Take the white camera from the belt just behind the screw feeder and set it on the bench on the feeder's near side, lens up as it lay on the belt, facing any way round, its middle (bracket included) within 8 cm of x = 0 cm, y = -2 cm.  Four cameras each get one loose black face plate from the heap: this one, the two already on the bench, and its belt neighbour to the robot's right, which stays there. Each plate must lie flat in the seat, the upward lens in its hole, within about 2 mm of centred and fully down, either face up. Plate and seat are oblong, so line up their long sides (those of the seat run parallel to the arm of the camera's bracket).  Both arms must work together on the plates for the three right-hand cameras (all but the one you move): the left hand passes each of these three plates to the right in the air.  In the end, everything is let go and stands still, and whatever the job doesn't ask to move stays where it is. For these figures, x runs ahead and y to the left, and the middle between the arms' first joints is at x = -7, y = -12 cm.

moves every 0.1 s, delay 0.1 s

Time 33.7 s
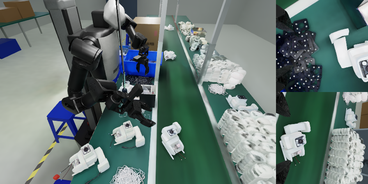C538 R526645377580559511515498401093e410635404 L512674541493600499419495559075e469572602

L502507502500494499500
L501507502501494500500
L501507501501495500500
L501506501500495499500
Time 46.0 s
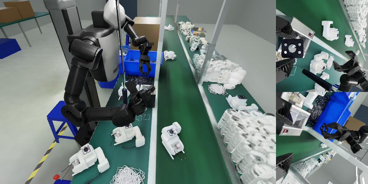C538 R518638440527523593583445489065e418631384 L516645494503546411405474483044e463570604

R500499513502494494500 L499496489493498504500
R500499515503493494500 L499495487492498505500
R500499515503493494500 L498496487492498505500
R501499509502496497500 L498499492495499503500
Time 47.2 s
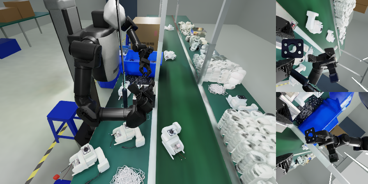C538 R517637453510510599570429500065e432635388 L517639481504521402411456487044e472576601

R501500510502496496500 L498499491495500504500
R501499509502497496500 L498499492495500504500
R500499508502497497500 L498499493496500503500
R500499506502497497500e509498495 L498501494497500502500
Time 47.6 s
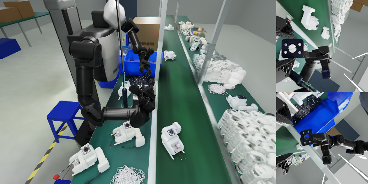C538 R517637457505507600566425502065e437636389 L517638478504513401414451490044e475578600

R500500506502498497500e508497494 L498500495497500502500
R500501505501498498500 L498500495497500503500
R500500506501498498500 L499500494497500503500
R500499505501498498500 L498501494497500502500
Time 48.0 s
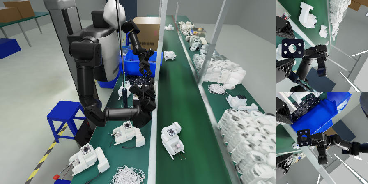C538 R517637459503504600563423502065e440635389 L517637475504509401415448492044e477580599

R500500505501498498500 L498501495498500502500
R500500505501498498500 L498501495498500503500
R500499506502498498500 L499500495497500502500e500508498
R500499505502498498500e508498497 L498500495497500502500e500509498
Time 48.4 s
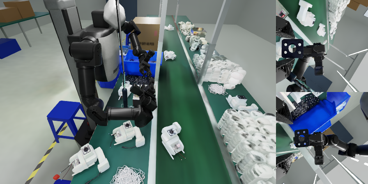C538 R517637461500503600561421502065e443636390 L517637473504506400416446493044e479582598

R500500505501498498500e508497496 L499500495497500502500
R500501504500498498500 L500499495497500502500
R500500506501498498500 L500499495497500502500
R500499506502498498500 L499499495497500502500
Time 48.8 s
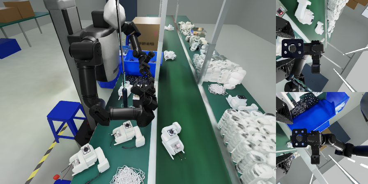C538 R517637463497501600558419503065e445635390 L517637472504502400418444496044e480584597

R500499504 L499500496
L499501498
Re502498496
Re502498496
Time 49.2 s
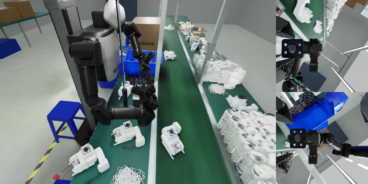C538 R517637464496500600557418502065e447635391 L517636471504500400418443497044e481586596

hold
hold
hold
hold
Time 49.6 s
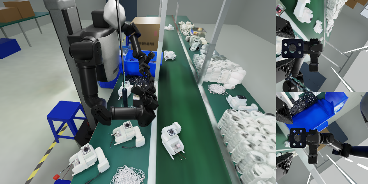C538 R517637464496500600557418502065e447635390 L517637470504500400418442497044e481586596

R500500506
R499501511
R498499513500501501500
R498499510
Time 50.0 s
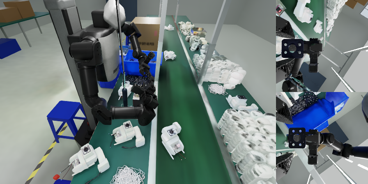C538 R517637467496500600557418503065e447635391 L517637470504500400418442497044e481586596

R498499507
R499500506
R499500506e499499496
R499499505e499498495
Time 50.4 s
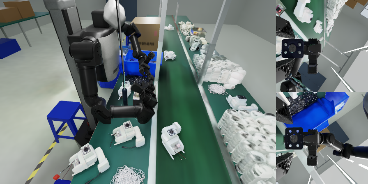C538 R516637470497500600558418502065e446636393 L517637470504500400418442497044e481586596

R498501505
R499500505
R500499504
hold
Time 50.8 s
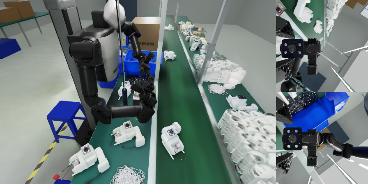C538 R516637472497500600558418502065e446636392 L517637470504500400418442497044e481586596

hold
hold
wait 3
R500500500500501500481
R500500500500501500481
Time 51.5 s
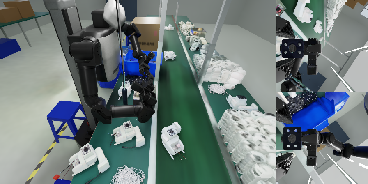C538 R516637473497500600558418502063e446636393 L517637470504500400418442497044e481586596

R500500499500500500486
R500500499500500500493
R500500499500500500493
R500500500500500500493
R500500500500500500504
R500500500500500500490
hold
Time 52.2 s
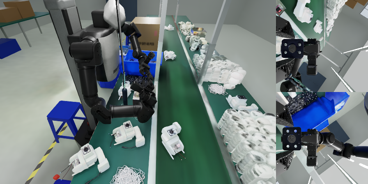C538 R516637473497500600558419502053e445636393 L517637470504500400418442497044e481586596

R500500500500500500504
R500500499 L499500502500500500514
R500500498 L499500504500500500509
R501500493 L499502509502500499506
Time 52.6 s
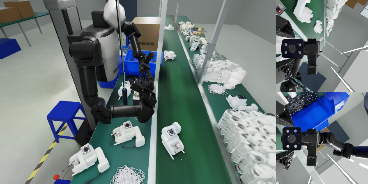C538 R516637472497500600558419502053e445636392 L517637471504500400418442497049e480585596

R502501490499500501500 L499504512503500498500
R502501489 L499504513503500498500
R502501488497500501500 L499505511505501498500
R504502486495500501500 L499505509507501497500
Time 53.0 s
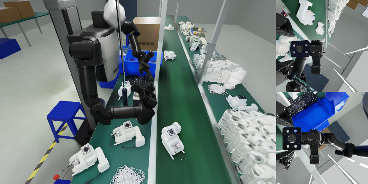C538 R517637468497501600559419503053e445635390 L516639475504504400417444495053e478583598

R504500485495500501500 L501503507507501496500
R504500486495500501500 L501502506507501496500
R503500490496499501500 L501501505505501497500
R504500490496499501500 L501501505505501497500
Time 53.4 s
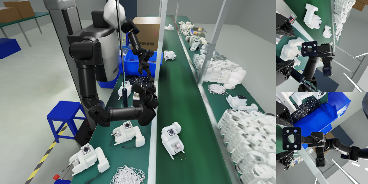C538 R518638463497508600561421508053e446633385 L515641478502514401415448491053e475580599

R505502488494500502500 L501504505507501496500
R505502487493500502500 L502503505507501496500
R505501486493500501500 L502502505507501496500
R505500488494500501500 L502502504506501496500
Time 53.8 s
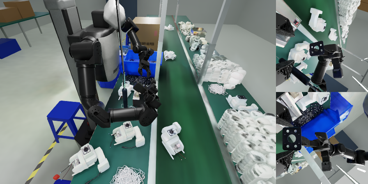C538 R520639458496516599563424515053e447631380 L515643480501524403412453488053e474577600

R505501488494500502500 L502502504506502496500
R505501487494499502500 L501503505507502496500
R506501486494499501500 L503502505507502496500
R507502487494500502500 L502503505507502496500
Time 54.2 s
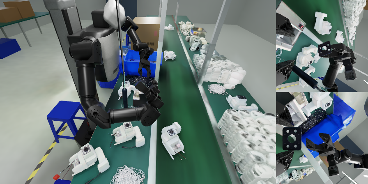C538 R522640453495525597565428522053e448628376 L515645482500533406410459486053e472575601

R506503488494500502500 L503502504506501496500
R505502488494500502500 L502502504506502497500
R505502488494500502500 L502503505507502497500
R505502488493500501500e505488486 L503503505507502496500
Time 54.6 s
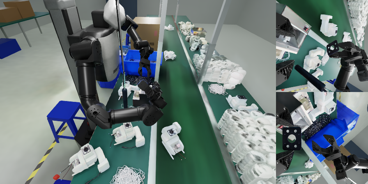C538 R524641447495533594568432528053e450625372 L515648484499542409408464484053e472574602

R506502488493500501500e506487485 L503503505506502496500
R505502488493500502500 L503503505506502496500
R505503488494500502500 L503503505506503496500
R505502487494500501500 L503502505506503497500
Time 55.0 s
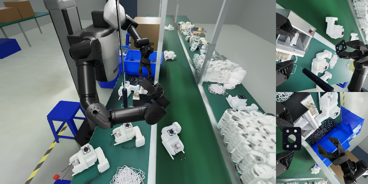C538 R526642442494542591570437534053e452621368 L516650487498551414406470484053e472573602

R507503487494501502500 L503503505507503497500
R507503487494501502500 L503503504507503496500
R506503487493500502500e507486488 L503502503506503496500
R504502492496500501500e506487489 L502500501503502498500
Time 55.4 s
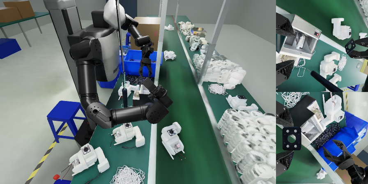C538 R529644437493549587572442538053e454618365 L517652489497560420404475485053e473573601

R504502492496500501500 L502501502503502498500
R504504489494500502500 L502504505506503498500
R506503486493501501500 L502503505507503497500
R506503487494501501500 L503502504506503497500
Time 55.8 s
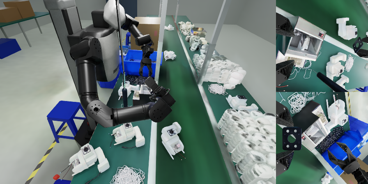C538 R530645432493555583573446542053e456614362 L517654491496566425403479487053e474573601

R506504487494500502500 L503503504506503497500
R504503492496500501500e506488492 L503501502503502498500
R505502492496501501490e504486490 L502500501503503498500
R504504488494501502504 L503503504506503498500
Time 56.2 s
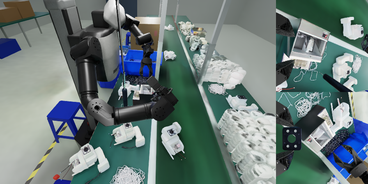C538 R532646428493561579575451545053e458610360 L518656493495571430402483489053e476573600

R506503487494501502500 L504503504506504497500
R506504486493501501500 L504503504506504497500
R507504486493501501500 L503504505506503497500
R504502492496500501500e505489494 L502501502503502498500
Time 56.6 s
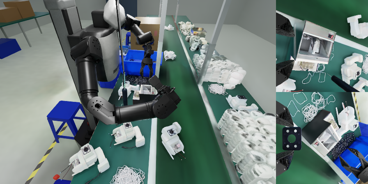C538 R535647423492567574576457548053e460607358 L519658496495577437401486492053e479573599

R504502492496501501500e505488494 L502501503504503499500
R504504488494501501500 L503503505506504498500
R506504487494501501500 L504503505506504497500
R506504486494501502490 L503504505506504498500e506506497
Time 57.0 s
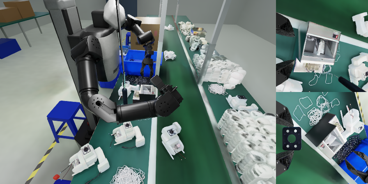C538 R536649419492572569578461550053e462604357 L520660498494582443401489495053e481573598

R507503487494501502504 L503504505506504498500e507507496
R505502492496500501500e506489496 L501502501503502499500
R505502492496501500500e505487495 L501503503503502499500
R505504487494501501500 L502505506505503499500
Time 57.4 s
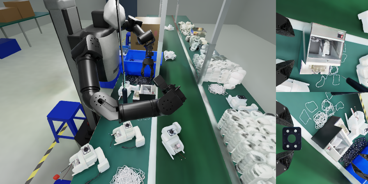C538 R538650414491576564579466551053e464601356 L521662500494586450400492499053e484575597

R506504487494501501500 L502506506506504499500
R506504487494501501500 L503505505506504499500
R506504487494501501500 L503505506506504499500
R505502492496501501490e505490497 L502503504504503499500
